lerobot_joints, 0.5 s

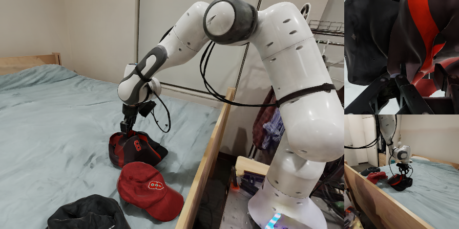R joints -12 37 2 -106 3 149 -25, 659 -109 92, 11 3 -99, -23 97 1, 44. Camera 163 505 573, 36 -83 -42, -89 -44 10
{"j1.pos": -11.9, "j2.pos": 37.1, "j3.pos": 2.0, "j4.pos": -105.8, "j5.pos": 3.2, "j6.pos": 148.8, "j7.pos": -25.4, "grip.pos": 50}

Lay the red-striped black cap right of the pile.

{"j1.pos": -11.6, "j2.pos": 36.9, "j3.pos": 1.6, "j4.pos": -105.8, "j5.pos": 2.9, "j6.pos": 148.3, "j7.pos": -25.0, "grip.pos": 0}
